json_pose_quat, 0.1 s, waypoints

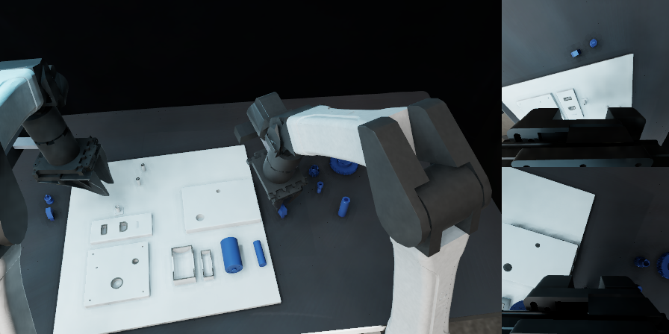R 351 -130 28, 30 7 -95, 31 -95 3, 9. L 399 196 94, -2 -9 -100, 98 -21 0, 26. Camera -115 0 707, 64 -10 -76, -15 -99 0
{"right": {"position": [0.351, -0.130, 0.028], "rotation": [0.012, -0.975, -0.158, -0.156], "gripper": 0.009}, "left": {"position": [0.399, 0.196, 0.094], "rotation": [0.031, 0.778, 0.627, -0.038], "gripper": 0.026}}

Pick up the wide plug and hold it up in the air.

{"right": {"position": [0.351, -0.126, 0.025], "rotation": [0.025, -0.972, -0.164, -0.167], "gripper": 0.000}, "left": {"position": [0.398, 0.196, 0.094], "rotation": [0.032, 0.781, 0.622, -0.041]}}
